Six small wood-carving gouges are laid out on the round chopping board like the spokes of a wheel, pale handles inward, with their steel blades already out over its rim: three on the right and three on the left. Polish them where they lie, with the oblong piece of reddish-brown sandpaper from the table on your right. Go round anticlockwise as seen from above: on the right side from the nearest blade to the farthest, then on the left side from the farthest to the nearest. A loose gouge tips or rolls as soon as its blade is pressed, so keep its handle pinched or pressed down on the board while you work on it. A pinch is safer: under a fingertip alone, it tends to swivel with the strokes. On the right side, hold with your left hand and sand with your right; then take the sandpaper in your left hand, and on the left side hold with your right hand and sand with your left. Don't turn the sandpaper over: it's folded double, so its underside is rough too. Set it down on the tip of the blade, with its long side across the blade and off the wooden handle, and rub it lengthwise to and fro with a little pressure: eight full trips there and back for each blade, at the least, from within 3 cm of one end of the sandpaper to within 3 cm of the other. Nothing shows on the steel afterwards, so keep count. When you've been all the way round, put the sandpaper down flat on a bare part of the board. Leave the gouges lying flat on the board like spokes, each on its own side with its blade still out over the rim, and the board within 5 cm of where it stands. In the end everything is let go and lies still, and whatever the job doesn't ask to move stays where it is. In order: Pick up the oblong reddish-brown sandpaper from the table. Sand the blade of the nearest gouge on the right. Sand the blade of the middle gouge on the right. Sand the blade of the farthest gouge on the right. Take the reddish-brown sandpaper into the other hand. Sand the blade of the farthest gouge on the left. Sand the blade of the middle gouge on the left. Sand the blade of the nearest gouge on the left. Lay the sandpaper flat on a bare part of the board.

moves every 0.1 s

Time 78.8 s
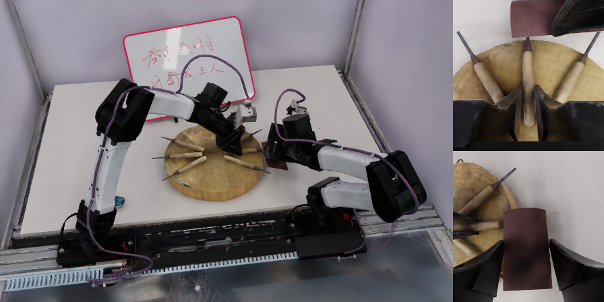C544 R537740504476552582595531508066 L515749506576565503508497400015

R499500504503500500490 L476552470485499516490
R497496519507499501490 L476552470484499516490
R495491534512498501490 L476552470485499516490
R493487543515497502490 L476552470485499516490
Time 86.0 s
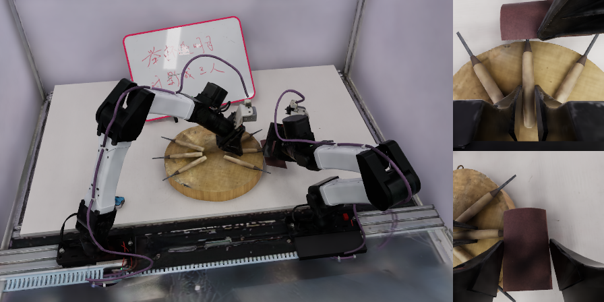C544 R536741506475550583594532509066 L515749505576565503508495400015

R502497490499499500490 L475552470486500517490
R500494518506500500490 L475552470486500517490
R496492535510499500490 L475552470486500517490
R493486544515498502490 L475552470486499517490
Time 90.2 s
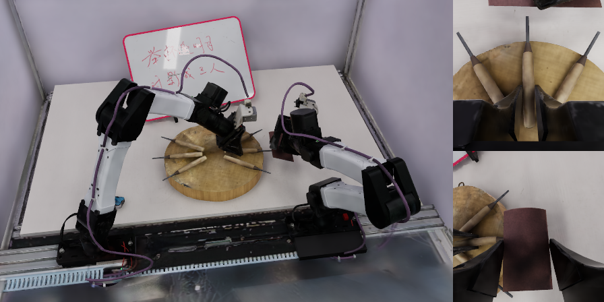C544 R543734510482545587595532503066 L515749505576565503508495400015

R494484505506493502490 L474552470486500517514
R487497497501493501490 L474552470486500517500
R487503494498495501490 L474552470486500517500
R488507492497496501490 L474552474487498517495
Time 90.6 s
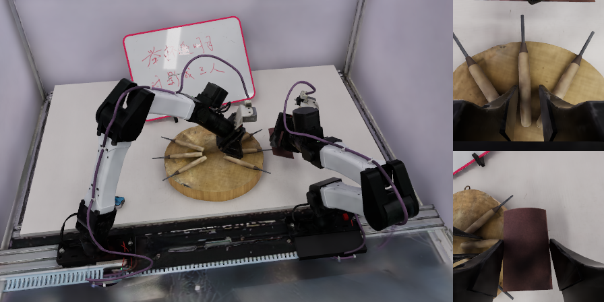C544 R541732510478543588594533507066 L515749504576565501506494400026

R491510491496498501490 L474552475488498517493
R496512491496500500490 L474552475487498517494
R498514491495500499490 L474552473486499517500
R500514492495501499490 L474552472486499517500
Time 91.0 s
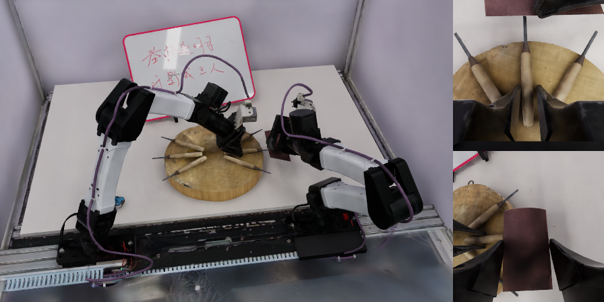C544 R539733509477544587594534508066 L515749505576565502507495400020

R500514493495501499490 L474552472486499517480
R500515492494501499490 L474552472486499517480
R500516491494500498490 L474552471485499517486
R501514492495500498490 L474552470485499516486
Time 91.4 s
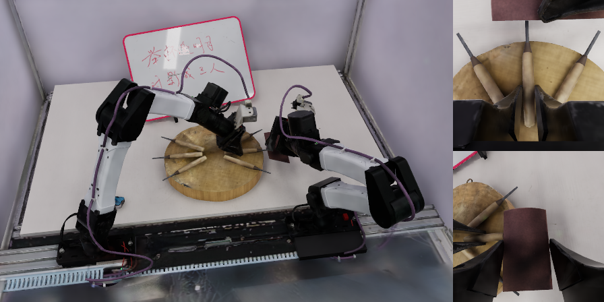C544 R539735508477545586594534507066 L515749506576565503507497400015

R502512492495500498490 L474552470485499516486
R502510493496500498490 L474552470485499516490
R502509494496500498490 L474552470485499516490
R501509495496500498490 L474552470485499516490
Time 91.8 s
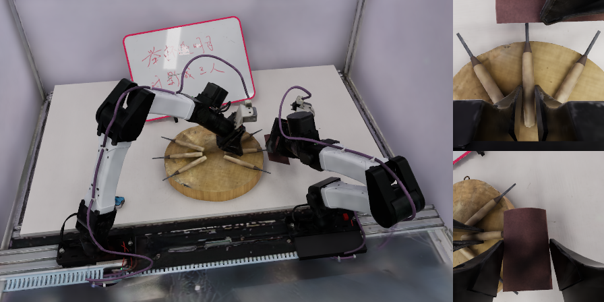C544 R539736507478547586594534506066 L515749506576565503507497400015

R501508495496500499490 L474552470485499516490
R501506496 L474552470485499516490
R501505497 L474552470485499516490
R500503498 L474552470485499516490
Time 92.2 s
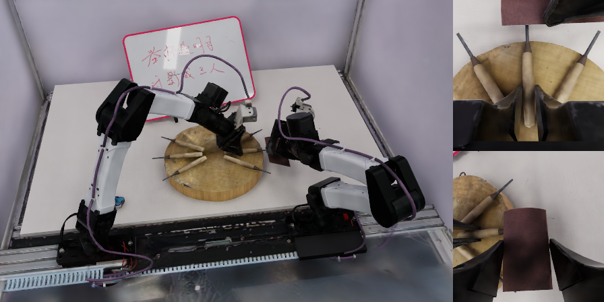C544 R539737506478549584594533505066 L515749506576565503507497400015

R500502499 L474552470485499516490
L474552470485499516490
L474552470485499516490
L474552470485499516490
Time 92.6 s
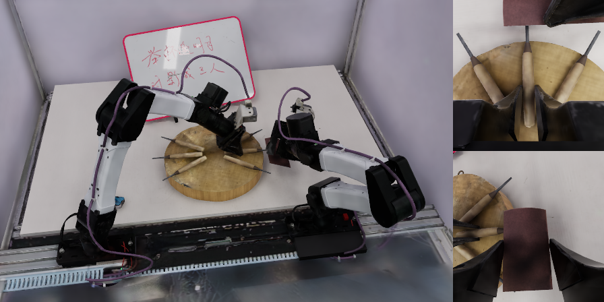C544 R539738506479550584594533504066 L515749506576565503507497400015

L474552470485499516490
L474552470485499516490
R495497502502499501490 L474552470485499516490
R491495503503499502490 L474552470485499516490
R492497502503499502490 L474552470485499516490
R494499502503499501490 L474552470485499516490
R500503499501500500490 L474552470485499516490
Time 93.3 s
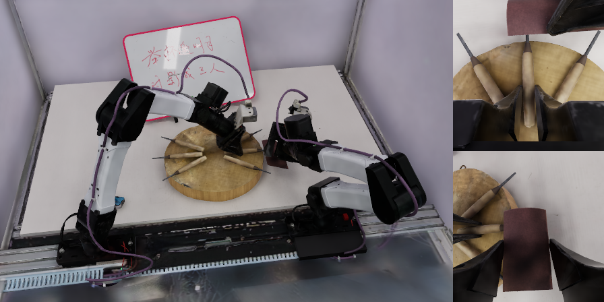C544 R537739505476550583594534507066 L515749506576565503507497400015

R502507496499500499490 L474552470485499516490
R499502500501499500490 L474552470485499516490
R496500503503497500490 L474552470485499516490
R494496518507497501490 L474552470485499516490
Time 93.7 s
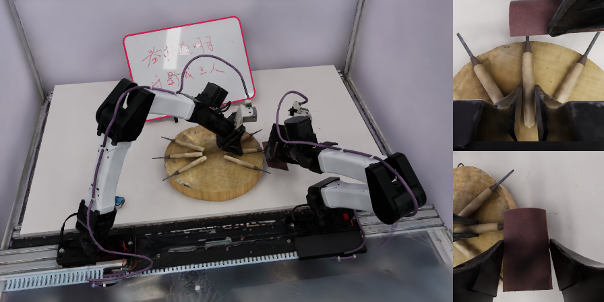C544 R537740505476550583594534507066 L515749506576565503507497400015

R493490532512497502490 L474552470485499516490
R491486543515496502490 L474552470485499516490
R492480548517497502490 L474552470485499516490
R491473550519497502490 L474552470485499517490
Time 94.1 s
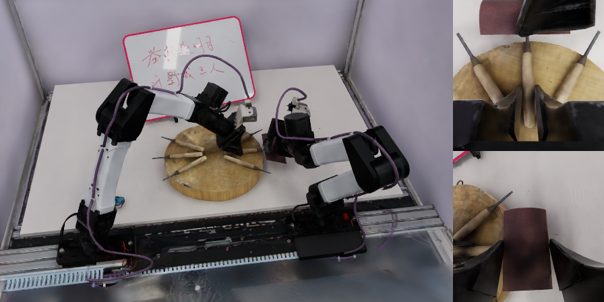C544 R537741516478544587594533507066 L515749505576565503507496400015

R491469551520497502490 L474552470485499517490
R491470539516497502490 L474552470485499517490
R492483519509497501490 L474552470485499517490
R493496500501497501490 L474552470485499517490
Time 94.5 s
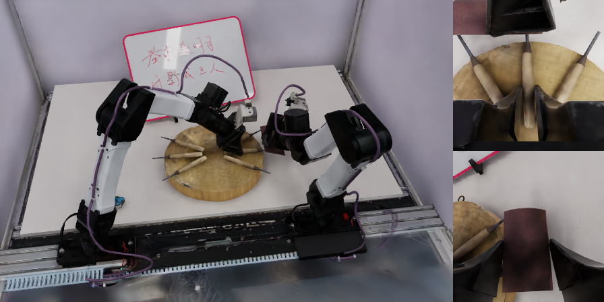C544 R537741523478539589594533509066 L515749505576565503507496400015

R496510488494498500490 L474552470485499517490
R498510489494499500490 L474552470485499517490
R501514476491499498490 L474552470485499517490
R505517464488500497490 L474552470485499517490
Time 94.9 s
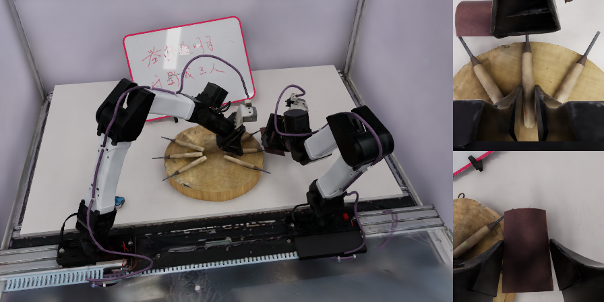C544 R536741521477541588594533509066 L515749505576565503507496400015

R509522452484500495490 L474552470485499517490
R510524460485501495490 L474552470485499517490
R510517460484502495490 L474552470485499517490
R509509457484502495490 L474552470485499517490
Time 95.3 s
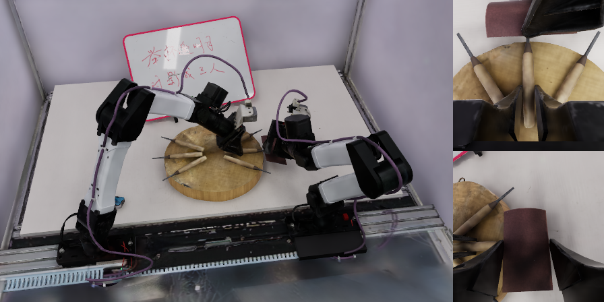C544 R537741511477546586594534507066 L515749506576565503507496400015

R508507459484501495490 L474552470485499517490
R502503476492498497490 L474552470485499517490
R499499498500498499490 L474552470485499517490
R496494520507498500490 L474552470485499517490
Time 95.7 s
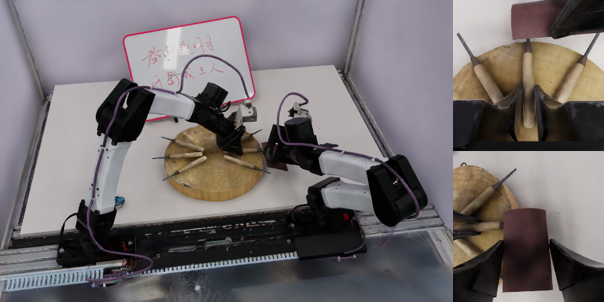C544 R537740505475549583594535508066 L515749506576565503507496400015

R494490534511498500490 L474552470485499517490
R493487544514497501490 L474552470485499517490
R492479549517497502490 L474552470485499517490
R491473550519497502490 L474552470485499517490
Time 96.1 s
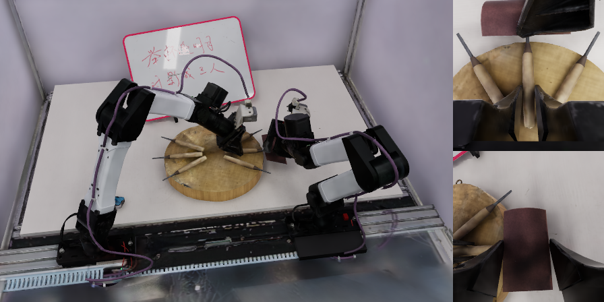C544 R537742515478544587594533507066 L516749505576564503507496400015

R490468551520497502490 L474552470485499517490
R490469539517497502490 L474552470485499517490
R492482520509497502490 L474552470485499517490
R494495501501497501490 L474552470485499517490
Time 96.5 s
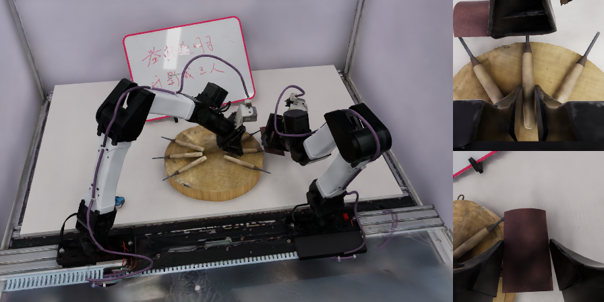C544 R536742523477539589594532510066 L516749505576564503507496400015

R496509489495498500490 L474552470485499517490
R497509490495498500490 L473552470485499517490
R503513478491500498490 L474552470485499517490
R506516465488500497490 L474552470485499517490
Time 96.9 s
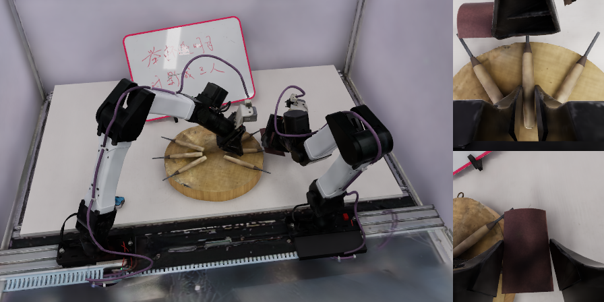C544 R536742520477541588594533509066 L516749505576564503507496400015

R509521452484501496490 L473552470485499517490
R509522460485501495490 L474552470485499517490
R510516460484502495490 L473552470485499517490
R510509458484502494490 L474552470485499517490
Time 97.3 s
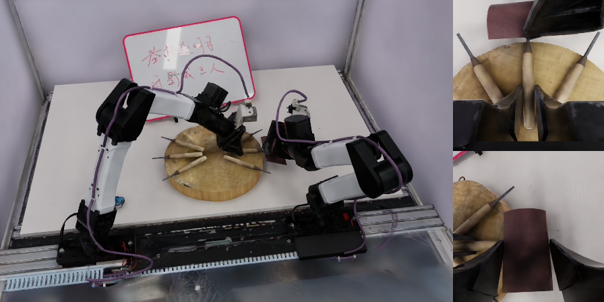C544 R537742511477546586594534508066 L516749506576564503507496400015

R509507460485502495490 L474552470485499517490
R502503477492499497490 L473552470485499517490
R498499498500498499490 L473552470485499517490
R496494520506498500490 L473552470485499517490
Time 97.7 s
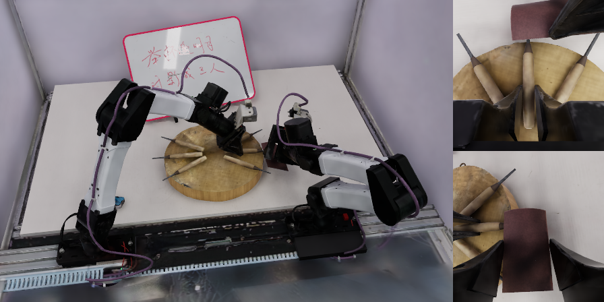C544 R537741505475549584594534508066 L516749506576564503507496400015

R494490534511497501490 L474552470485499517490
R493486543514497501490 L474552470485499517490
R492479548517497501490 L473552470485499517490
R491472550519497502490 L473552470485499517490
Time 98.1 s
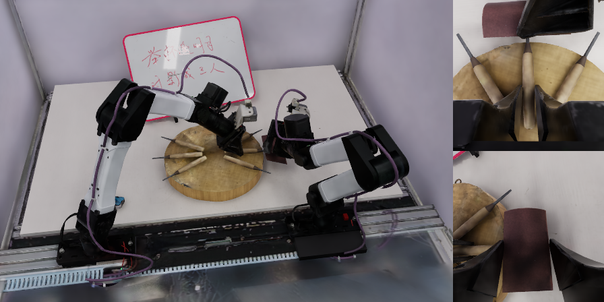C544 R537742515478544587594533507066 L516749505577564503507496400015

R491469552519497502490 L473552470485499517490
R491469541517497502490 L473552470485499517490
R491481520510497502490 L473552470485499517490
R493494501502497501490 L473552470485499517490
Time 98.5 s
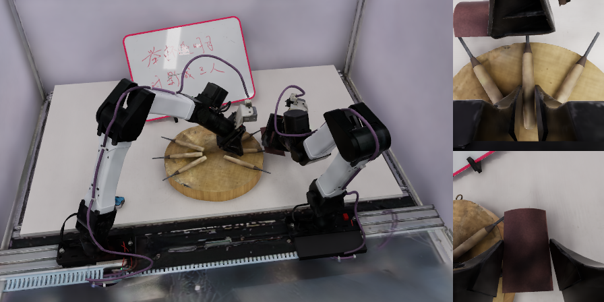C544 R537742523478539589594532509066 L516749505577564503507496400015

R495509489495498500490 L473552470485499517490
R498509489495499500490 L473552470485499517490
R501512477492499499490 L473552470485499517490
R506515465488500498490 L473552470485499517490
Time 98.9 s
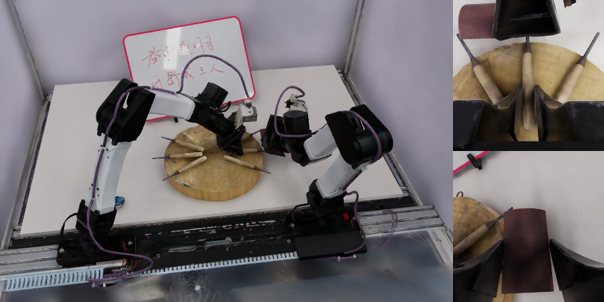C544 R536742520477541588594533509066 L516749505577564503507496400015

R509520453484501496490 L473552470485499517490
R509522461485501495490 L473552470485499517490
R509515460485502495490 L473552470485499517490
R510508458484502495490 L473552470485499517490
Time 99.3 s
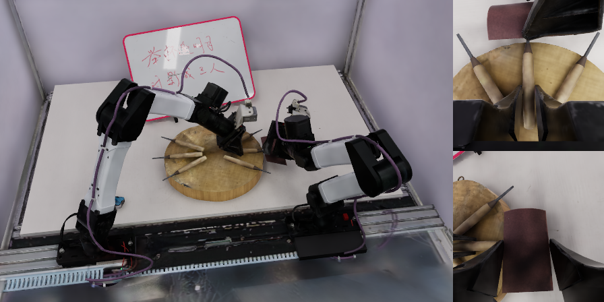C544 R537742511477546586594534507066 L516749506577564503507496400015

R508507460485502495490 L473552470485499517490
R505489475490496496490 L473552470485499517490
R502470494496492496490 L473552470485499517490
R501474503499494498490 L473552470485499517490
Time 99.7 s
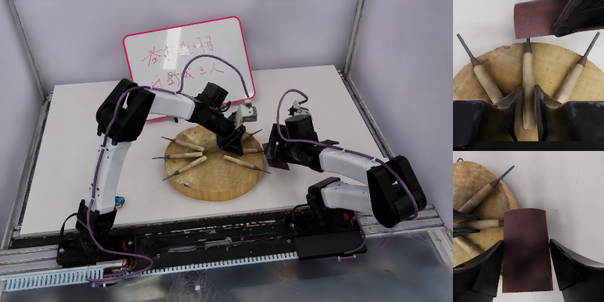C544 R538739504475553581594533508066 L516749506577564503507496400015

R499482505502497499490 L473552470485499517490
R498496503503499500490 L473552470485499517490
R499499503 L473552470485499517490
R500500504503502500490 L473552470485499517490
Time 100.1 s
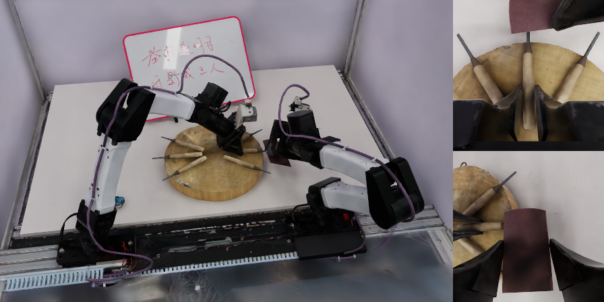C544 R538738505475553581594533508066 L516749506577564503507496400015

R501500505504503500490 L473552470485499517490
R501499506504504501490 L473552470485499517490
R502498507504505501490 L473552470485499517490
R502496507504504501490 L473552470485499517490
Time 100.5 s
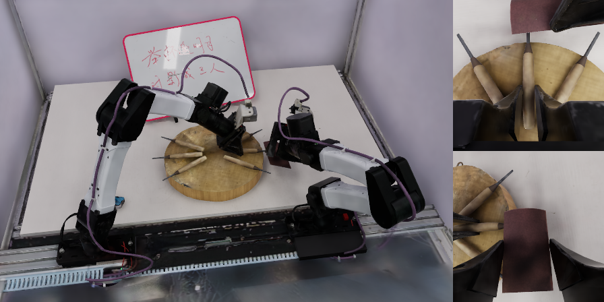C544 R539739505476552582594533506066 L516749506577564503507496400015

R501494506504503501490 L473552470485499517490
R500494505504502501490 L473552470485499517490
R500494505504502501490 L473552470485499517490
R500494505503501500490 L473552470485499517490
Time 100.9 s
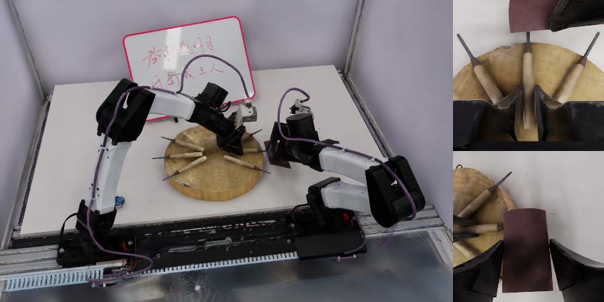C544 R539739505477551583594533506066 L516749506577564503507496400015

R500495504 L473552470485499517490
R500495503 L473552470485499517490
R500496502 L473552470485499517490
R499497501 L473552470485499517490
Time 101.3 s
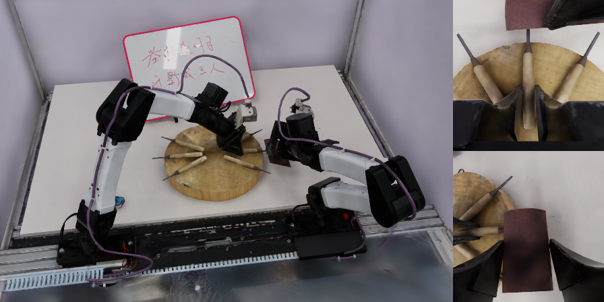C544 R539738506478550584594533505066 L516749506577564503507496400015

R499498501 L473552470485499517490
R499498501 L473552470485499517490
R499498501 L473552470485499517490
R499498501 L473552470485499517490
R499498501 L473552470485499517490
R500498501 L473552470485499517490
R500497501 L473552470485499517490
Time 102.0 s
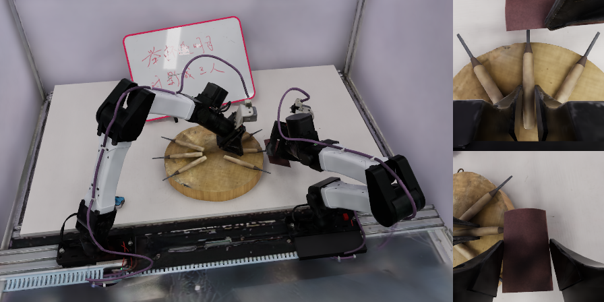C544 R539738506478550584594533505066 L516749506577564503507496400015

R499497501 L473552470485499517490
R499497501 L473552470485499517490
R499497501 L473552470485499517490
R499497501 L473552470485499517490
R499498501 L473552470485499517490
R500499500 L473552470485499517490
L473552470485499517490
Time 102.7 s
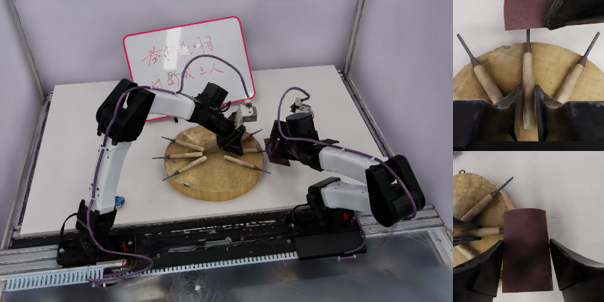C544 R539738506478549584594533505066 L516749506577564503507496400015

L473552470485499517490
R503487506506501500490 L473552470485499517490
R506475512512501500490 L473552470485499517490
R508467516516501501490 L473552470485499517490
R507470515514502501490 L473552470485499517490
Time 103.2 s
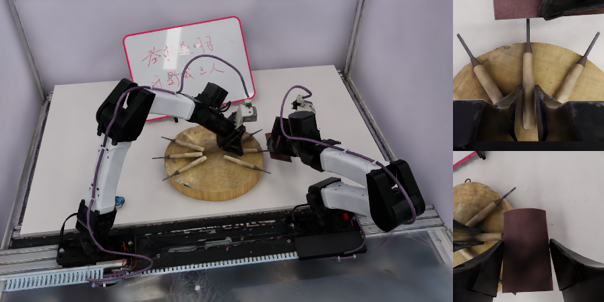C544 R540733508479542588594532508066 L516749506577564503507496400015

R502488506507501501490 L473552470485499517514
R496504497500500501490 L473552470485499517500
R496510495 L473552470485499517500
R498515493496502500490 L473552474487498518495
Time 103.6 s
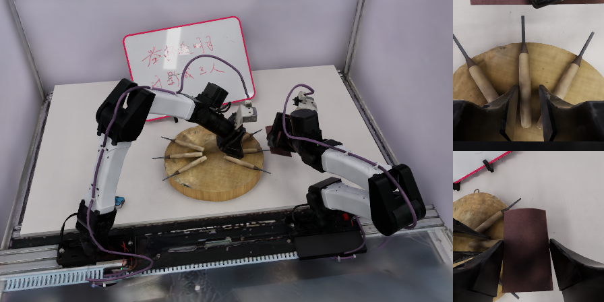C544 R539729509477537590594533510066 L516749504577564501506494400026

R500519492494503500490 L473552475487498518493
R502521491494504501490 L473552475487498518495
R503523491493504500490 L473552473486498517500
R504523491493503500490 L473552472486498517500
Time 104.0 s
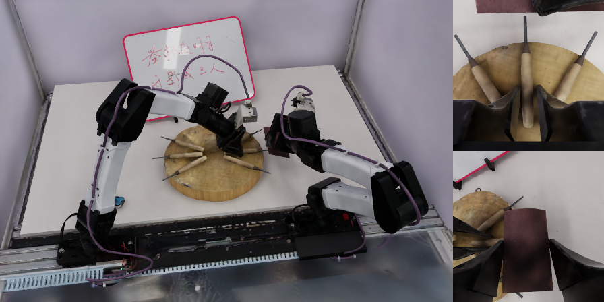C544 R538730509477538590594534509066 L516749505577564502506496400020

R505525490493503499490 L473552472486498517479
R505528489492503499490 L473552472486498517479
R505530487491503498490 L473552471485498517485
R505528488492503498490 L473552470485498517486
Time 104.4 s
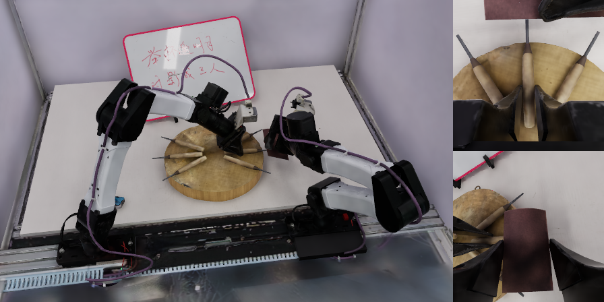C544 R537731508477539589593535508066 L516749505576564503506497400015

R506525490493503498490 L473552470485498517486
R507524492493503498490 L473552470485498517490
R507523492493503498490 L473552470485498517490
R507522492494503498490 L473552470485498517490
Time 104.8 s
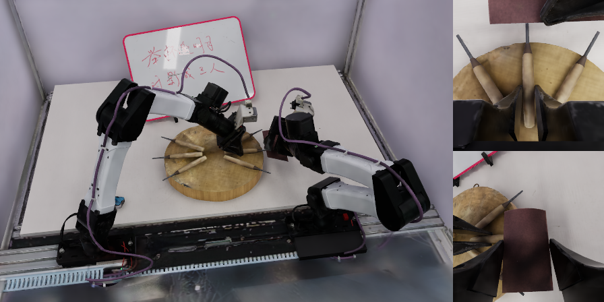C544 R537732507478540589593535507066 L516749505576564503506497400015

R507521492494502498490 L473552470485498517490
R506518493495502498490 L473552470485498517490
R504511495497501499490 L473552470485498517490
R502504498 L473552470485498517490
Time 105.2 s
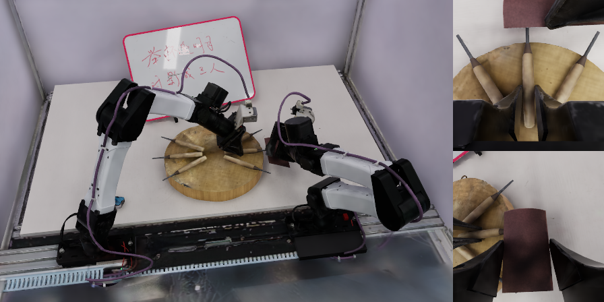C544 R539738505480545587594533504066 L516749505576564503506497400015

L473552470484498517490
L473552470484498517490
L473552470485498517490
L473552470485498517490
R495494503502499501490 L473552470485498517490
R490489506503497502490 L473552470484498517490
R492494504503498502490 L473552470485498517490
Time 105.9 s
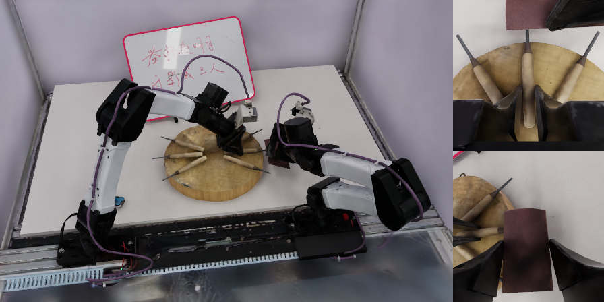C544 R539738505480546587594533504066 L516749505576564503506497400015

R494497503503499502490 L473552470485498517490
R496501499501498501490 L473552471485498517490
R499507495498499500490 L473552470484498517490
R496503499500497501490 L473552470484498517490
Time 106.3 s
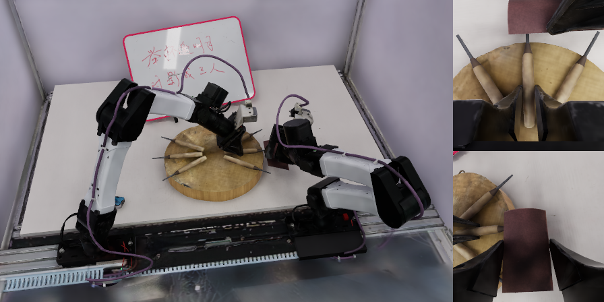C544 R538740505479546586594533505066 L516749505576564503506497400015

R493499502502495501490 L473552470485498517490
R492494517507495502490 L473552470485498517490
R490488533512495503490 L473552470485498517490
R490485542515495502490 L473552470484498517490
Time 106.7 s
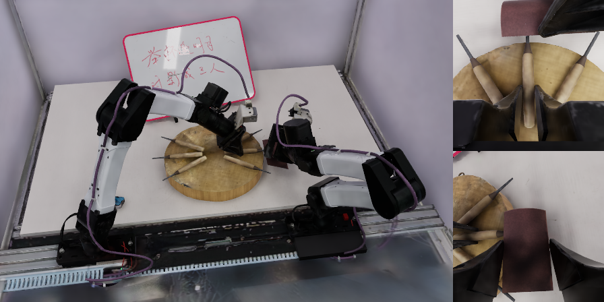C544 R538741509480545587594533505066 L516749505577564503506497400015

R489478547518496503490 L473552470485498517490
R488470548520495503490 L473552470485498517490
R488467549520495503490 L473552471485499517490
R488467539517495503490 L473552470485499517490
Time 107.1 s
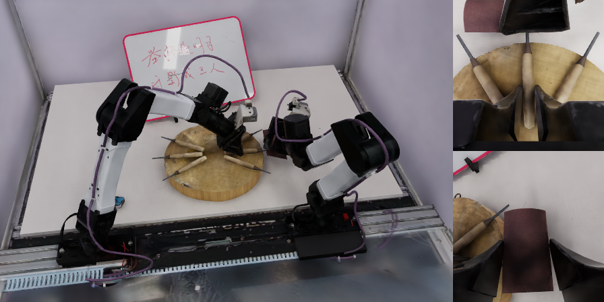C544 R538742520482537591595532506066 L516749505577564503507496400015

R488480520509495503490 L473552470485499517490
R490493501502495502490 L473552470485498517490
R493508489495496501490 L473552470485498517490
R495509489495497501490 L473552470485499517490
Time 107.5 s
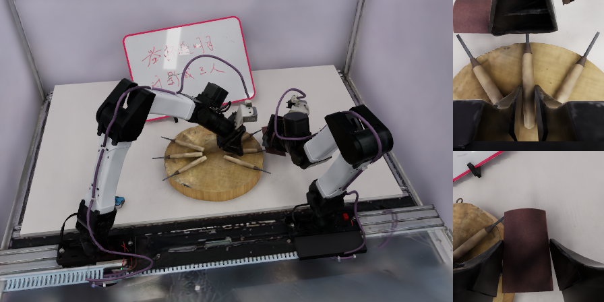C544 R538741522481536591594532507066 L516749505577564503507496400015

R499513477491498500490 L473552470485499517490
R503517465488499498490 L473552470485499517490
R507522453484499496490 L473552470485499517490
R508523461485500495490 L473552470485499517490
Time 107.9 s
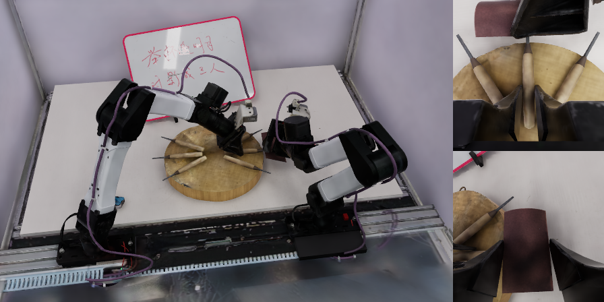C544 R537741514479540589594533507066 L516749505577564503507496400015

R508516461484501495490 L473552470485499517490
R507508459484501495490 L473552470485498517490
R506505462486500496490 L473552470485498517490
R500501478493497498490 L473552470485498517490
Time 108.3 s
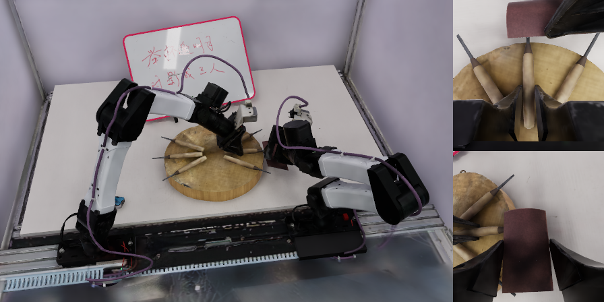C544 R538740504478546586594534506066 L516749505577564503507496400015

R496497499500496501490 L473552470485498517490
R492492521507496502490 L472552470485498517490
R491488535512496502490 L473552470485499517490
R490485542515496502490 L473552470485498517490
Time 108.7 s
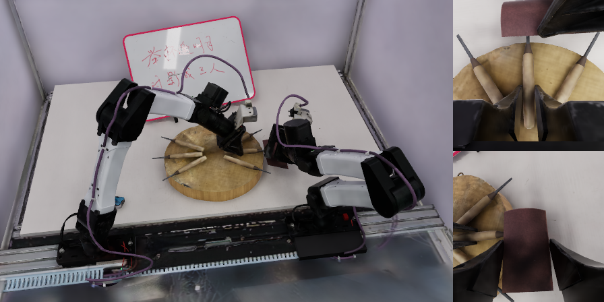C544 R538741509480545587594533505066 L516749505577564503507496400015

R489478546518496503490 L473552470485499517490
R488470548520495503490 L472552470485498517490
R489467549520496503490 L472552470485499517490
R488467539517495503490 L472552470485499517490
